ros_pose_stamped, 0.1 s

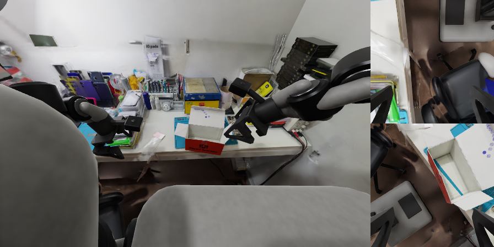R 331 -87 267, 32 48 -82, 83 -56 0, 89. L 313 272 183, -1 -24 -97, -100 0 1, 89. Base. Camera 65 62 549, 70 0 -72, 1 -100 0
right_pose: {position: {x: 0.3314, y: -0.0867, z: 0.2671}, orientation: {x: -0.842, y: -0.445, z: -0.268, w: 0.143}}
right_gripper: {position: 0.0894}
left_pose: {position: {x: 0.3131, y: 0.2717, z: 0.1828}, orientation: {x: 0.702, y: -0.701, z: 0.084, w: 0.089}}
left_gripper: {position: 0.0891}
base: {forward: 0.0000, left: 0.0000, turn_left: 0.000}

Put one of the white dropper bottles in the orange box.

right_pose: {position: {x: 0.3314, y: -0.0867, z: 0.2672}, orientation: {x: -0.842, y: -0.445, z: -0.268, w: 0.143}}
left_pose: {position: {x: 0.3131, y: 0.2717, z: 0.1829}, orientation: {x: 0.703, y: -0.701, z: 0.084, w: 0.089}}
left_gripper: {position: 0.0890}
base: {forward: 0.0098, left: 0.0031, turn_left: 0.002}
